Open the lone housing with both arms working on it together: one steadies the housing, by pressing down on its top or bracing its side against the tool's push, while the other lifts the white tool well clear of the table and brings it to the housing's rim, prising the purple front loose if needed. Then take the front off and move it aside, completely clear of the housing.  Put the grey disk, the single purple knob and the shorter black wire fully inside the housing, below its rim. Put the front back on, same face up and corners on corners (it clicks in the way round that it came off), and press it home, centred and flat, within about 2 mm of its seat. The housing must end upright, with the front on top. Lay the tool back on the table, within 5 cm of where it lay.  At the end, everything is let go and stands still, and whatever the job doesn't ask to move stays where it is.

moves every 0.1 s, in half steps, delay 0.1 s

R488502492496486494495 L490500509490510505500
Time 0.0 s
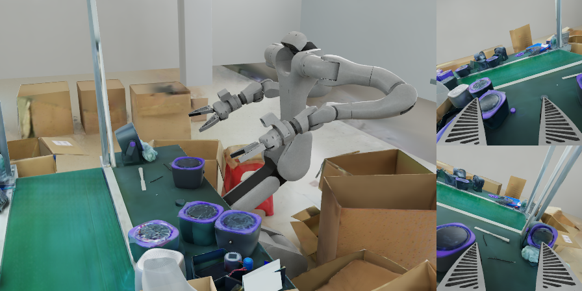C520 R469658758412538471458467585119e628624788 L515655636411537472481525595119e664593631

R476504485493472491495 L481500519479520512500
R464496481491468490491 L477508528476526513492
R463496478489466490494 L477508528478526513492e494518498
R461494478489466490491 L477506528478526513492e498526506
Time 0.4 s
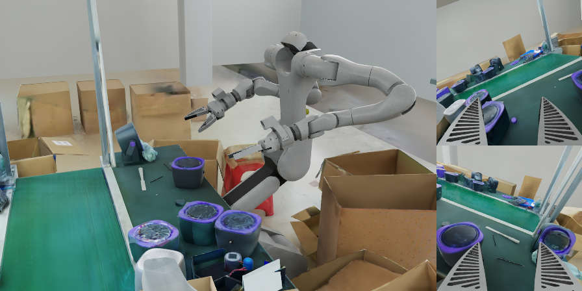C520 R466660755425543451438477575108e613638795 L510656641405525483493538592110e661594628

R461494480491468490494 L477500517476524515500
R462494480491466490491 L475500521476524515494
R462496480491466490494 L475502527476526515500
R461500484491468490491 L475502527476526515493e477528487
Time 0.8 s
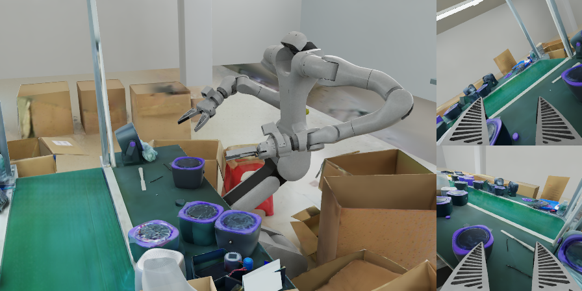C520 R459661750446545429418490556095e585649808 L505656646401512498505555583101e657599625

R460502486491468490494e382496568 L475502527476526515495e475530487
R460504486490466492491e385480573 L474498520475526517494
R463510485493464491494 L472500524475526517500
R457518483510474495491 L474500525476526515493
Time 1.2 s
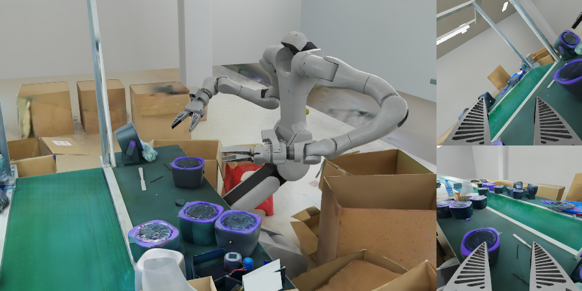C520 R454664747466543417407499538084e565648818 L501656651401503513512568573094e651603621

R447518481525482501494 L473496522474526514495
R448528479533484503490e403440557 L475496523473526516494
R445534482537486505493e403430557 L475498523475526517500
R448540486538486505490 L473496522475524517493
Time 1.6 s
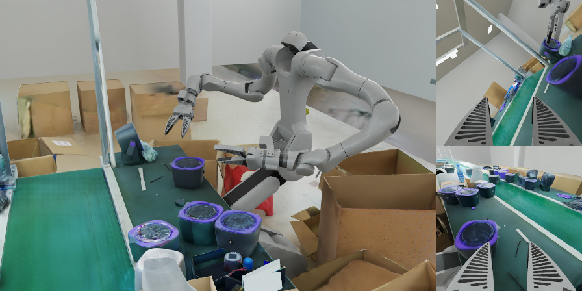C520 R445671742475559423404493525071e545640825 L497657656405498530516580557085e641606615

R444536484537486505494 L472494520475524517495
R437532486536486506491 L472494520475526517494
R431526486535488508494e394442488 L471494517473526516500
R429520485533488508490e399448474 L467492520474524518492
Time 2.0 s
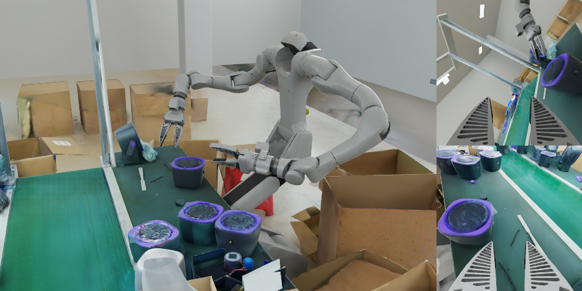C520 R439684737484577438401488511058e526631825 L492658661412495548517591539076e630609611

R424514488533488508493 L466494524474524518494
R419510482533488510490 L453494530474524518489
R423510470531488509494 L442496539474524518491
R430514464529488508491e418470422 L436498543474524518487
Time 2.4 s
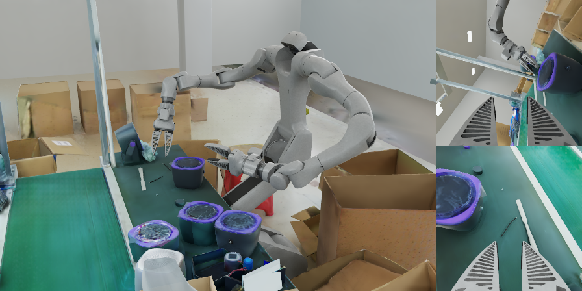C520 R428694736487590459401485498045e509625815 L486661670423497563512597520060e618615609

R434518464530486506494e423464417 L436498543476524519492
R446492479516492508500 L458492523487514512500
R454490475513492507493 L461490520488512510492
R464518483520492503493 L468508529484516509491
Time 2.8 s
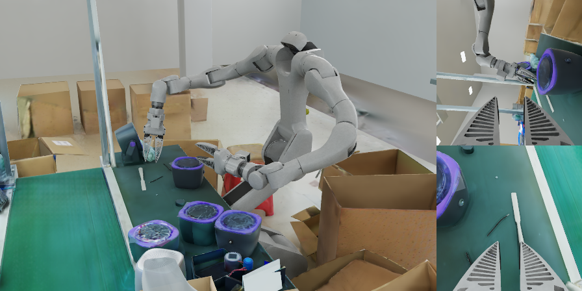C520 R418699732487596476402484487034e497620801 L477662677433500574505600504045e604622609

R467518473520490503500e459468436 L465502528486516510500
R478504479510494501500e469466468 L473492516493508508500
R470490483507496505494 L487490506
R474502489509496503494
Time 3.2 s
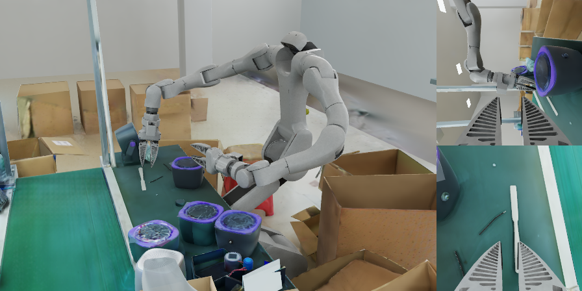C520 R414702730487598484403484482028e492617792 L473662680437501578501600499042e598623609

R484508486510494501500
R487506489508496501500e483476471
R489506490506496500500e484474479
R481494489503498503500
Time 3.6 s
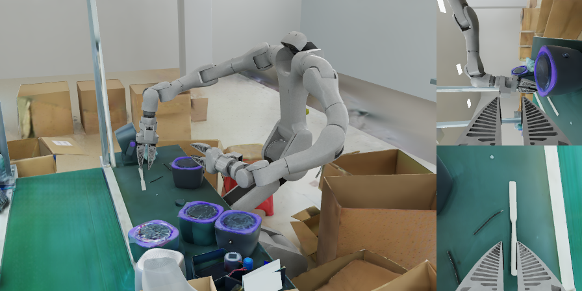C520 R413705729488599490403486479026e490615787 L473662680437501578501600499042e598623609

R485496488503496503500
R492504493506496500500
R491506495506496500500
R494502494e490480488
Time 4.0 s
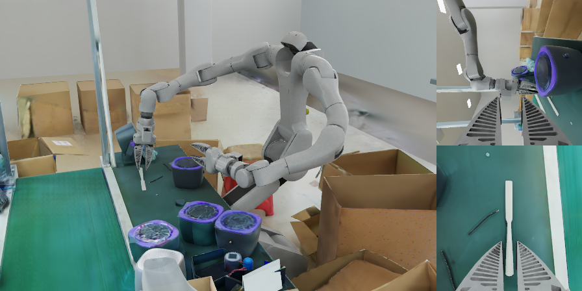C520 R410706727487599492404486476026e489613784 L473662680437501578501600499042e598623609

R497500497e492480499
R489488496
R495494496
hold
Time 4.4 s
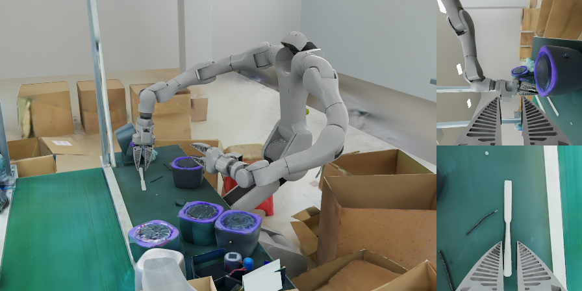C520 R410706727487599493404486476026e488611782 L473662680437501578501600499042e598623609

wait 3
R501508498
R503514499502502501500
R504520499
R506524500
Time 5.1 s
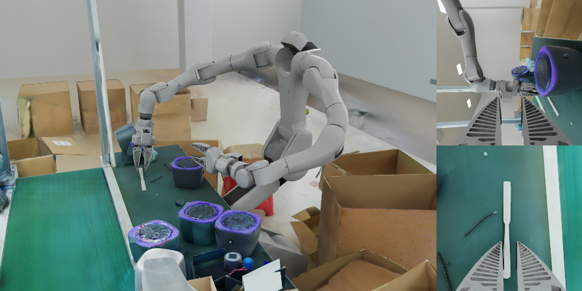C520 R410707726486599493404485476026e488611782 L473662680437501578501600499042e598623609

R504526501
R504524501e499496497
R506518502e497492501
R494500498
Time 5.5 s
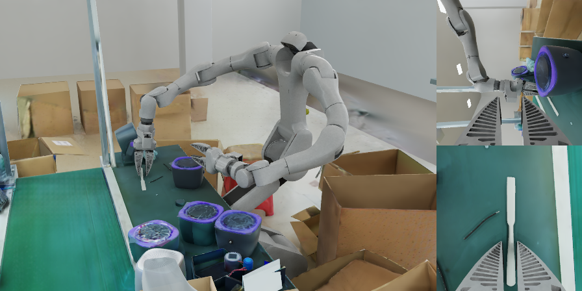C520 R410711727487599494404486476026e488612780 L473662680437501578501600499042e598623609

R494504498
R498512499
R502510501
R504510499
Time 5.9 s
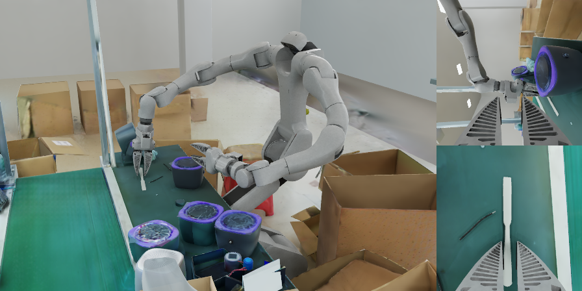C520 R409712726486599494404485476026e488612780 L473662680437501578501600499042e598623609

R504512499
R504512501
R506512502e497494503
R506510502e497492503
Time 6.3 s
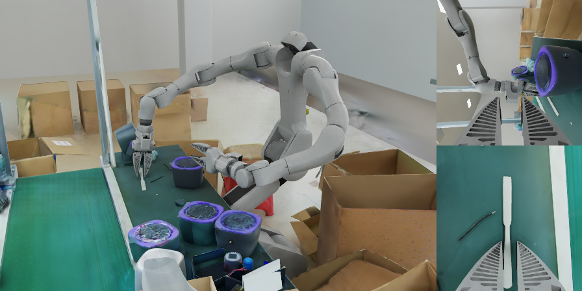C520 R410714726487599494404486476026e488612779 L473662680437501578501600499042e598623609

R500500500
R500500500
R505496504
R501492504
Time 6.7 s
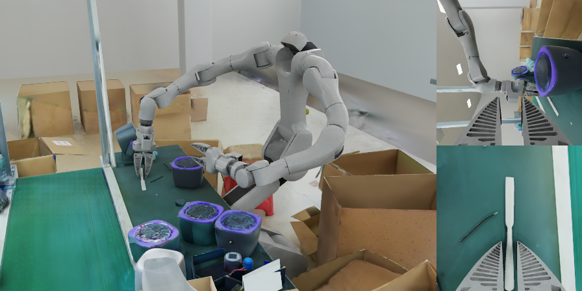C520 R411713726487599494404486476026e488612780 L473662680437501578501600499042e598623609

R498494506
R494496504
R495496502
R497496503
